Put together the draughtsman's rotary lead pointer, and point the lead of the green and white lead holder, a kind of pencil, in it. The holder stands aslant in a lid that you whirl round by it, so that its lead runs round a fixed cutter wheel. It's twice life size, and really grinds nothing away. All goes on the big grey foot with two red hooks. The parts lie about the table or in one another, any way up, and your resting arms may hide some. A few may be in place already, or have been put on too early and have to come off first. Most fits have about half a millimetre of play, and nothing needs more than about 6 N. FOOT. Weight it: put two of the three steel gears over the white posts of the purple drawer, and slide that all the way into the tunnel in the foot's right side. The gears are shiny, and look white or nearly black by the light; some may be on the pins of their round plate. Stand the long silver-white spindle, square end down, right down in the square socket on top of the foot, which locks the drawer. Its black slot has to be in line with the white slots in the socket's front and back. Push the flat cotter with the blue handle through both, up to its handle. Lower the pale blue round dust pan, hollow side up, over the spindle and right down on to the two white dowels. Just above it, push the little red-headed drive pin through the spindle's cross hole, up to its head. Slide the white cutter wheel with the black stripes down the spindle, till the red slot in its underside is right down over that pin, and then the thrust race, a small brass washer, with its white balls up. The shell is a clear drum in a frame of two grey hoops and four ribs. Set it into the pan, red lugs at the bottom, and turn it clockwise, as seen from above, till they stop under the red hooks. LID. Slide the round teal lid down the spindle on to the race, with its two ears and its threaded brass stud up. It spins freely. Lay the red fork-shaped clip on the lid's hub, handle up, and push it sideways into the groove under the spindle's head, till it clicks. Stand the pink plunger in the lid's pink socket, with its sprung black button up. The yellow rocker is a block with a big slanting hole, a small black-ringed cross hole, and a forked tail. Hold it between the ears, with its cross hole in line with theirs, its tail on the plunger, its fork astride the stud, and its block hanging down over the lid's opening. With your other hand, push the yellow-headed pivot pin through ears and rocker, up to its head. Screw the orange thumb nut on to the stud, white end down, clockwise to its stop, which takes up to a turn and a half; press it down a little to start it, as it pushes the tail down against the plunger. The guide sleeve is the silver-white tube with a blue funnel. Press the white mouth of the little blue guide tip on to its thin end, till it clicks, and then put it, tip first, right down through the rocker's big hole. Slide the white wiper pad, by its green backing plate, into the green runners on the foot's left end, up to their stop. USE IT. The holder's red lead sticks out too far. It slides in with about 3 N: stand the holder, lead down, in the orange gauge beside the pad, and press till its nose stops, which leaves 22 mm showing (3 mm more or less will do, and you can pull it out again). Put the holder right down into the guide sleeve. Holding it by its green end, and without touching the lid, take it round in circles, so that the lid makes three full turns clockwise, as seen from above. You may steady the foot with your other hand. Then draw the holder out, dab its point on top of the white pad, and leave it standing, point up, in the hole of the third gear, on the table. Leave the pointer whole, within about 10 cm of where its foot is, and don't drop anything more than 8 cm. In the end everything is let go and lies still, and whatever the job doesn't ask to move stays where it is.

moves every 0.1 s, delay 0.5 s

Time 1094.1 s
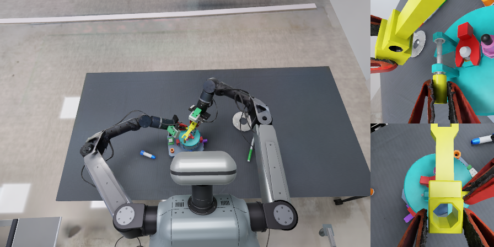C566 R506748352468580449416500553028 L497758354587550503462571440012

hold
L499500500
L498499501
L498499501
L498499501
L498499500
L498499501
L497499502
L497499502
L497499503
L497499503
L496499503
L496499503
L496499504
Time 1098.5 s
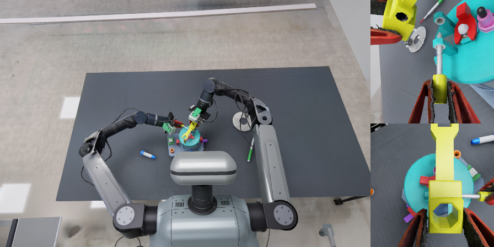C566 R506748352468580449416500553028 L491758357587549503462570440012

L495499503
L496499503
L495499503
L496499503
L496499503
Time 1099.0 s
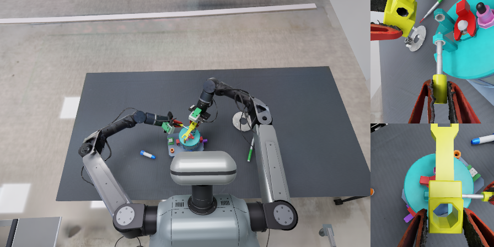C566 R506748352468580449416500553028 L490758358587549503462570440012

L495499503
L495499503
L495499503
L496499503
L496499503
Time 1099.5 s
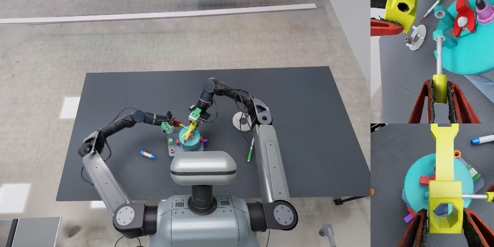C566 R506748352468580449416500553028 L489758359587549503462570440012

L496499503
L497499502
L498499501
L498499500
L498499500
